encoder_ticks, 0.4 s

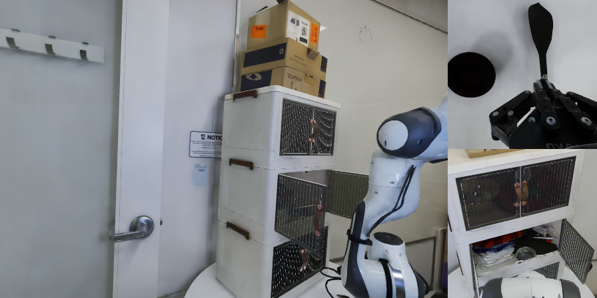R joints -21 74 -1 -111 34 204 138, 431 -288 51, 15 -30 -94, -22 -94 26, 9. Camera 152 570 628, 82 -57 -4, -57 -82 5
1810,2890,2039,780,2432,4372,3618,9

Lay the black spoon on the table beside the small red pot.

1826,2931,2025,821,2436,4382,3624,0
